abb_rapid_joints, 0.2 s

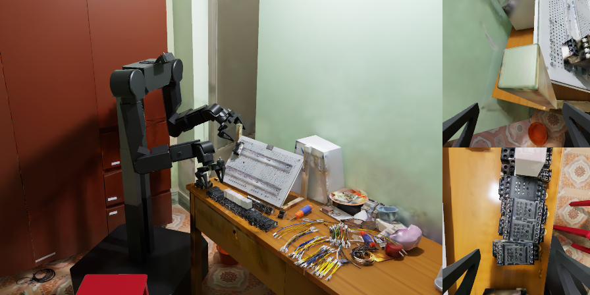R joints -5 -5 32 -92 17 -61 85, 356 -95 56, 34 -19 -92, -51 -86 -1, 88. L joints -5 -19 -5 125 2 -14 -66, 373 216 205, 78 -3 -62, -35 -85 -39, 99. Camera 970 -1741 874, -31 89 -34, 94 33 0
T_ROB_R: MoveAbsJ [-5.1,-4.9,32.0,-92.0,16.9,-60.8,85.0], vmax, fine, tool0;
T_ROB_R: g_MoveTo 87.8;
T_ROB_L: MoveAbsJ [-4.9,-19.4,-5.4,124.9,1.9,-14.0,-65.6], vmax, fine, tool0;
T_ROB_L: g_MoveTo 98.7;

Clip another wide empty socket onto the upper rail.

T_ROB_R: MoveAbsJ [-4.5,-5.4,32.2,-91.7,17.5,-60.9,84.9], vmax, fine, tool0;
T_ROB_R: g_MoveTo 87.5;
